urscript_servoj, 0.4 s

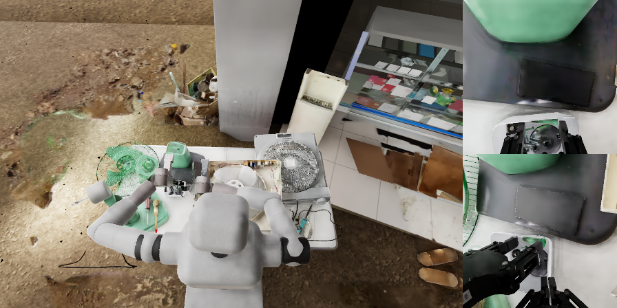R joints 51 -4 -86 -69 124 10 -50, 381 227 41, 24 49 -84, 4 -87 -50, 1. L joints -29 57 49 -100 -113 46 49, 422 278 32, 30 -13 -95, 0 -99 13, 46. Camera -157 -31 1347, 51 0 -86, 2 -100 1
servoj([0.8918, -0.0637, -1.4968, -1.1981, 2.1624, 0.1746, -0.8778]) # right
rq_move(251) # right
servoj([-0.5011, 0.9974, 0.8598, -1.7526, -1.9660, 0.8090, 0.8555]) # left
rq_move(88) # left

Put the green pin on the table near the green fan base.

servoj([0.8921, -0.0637, -1.4968, -1.1980, 2.1624, 0.1734, -0.8778]) # right
rq_move(255) # right
servoj([-0.5381, 0.9564, 0.8796, -1.6713, -1.9472, 0.8896, 0.8098]) # left
rq_move(86) # left
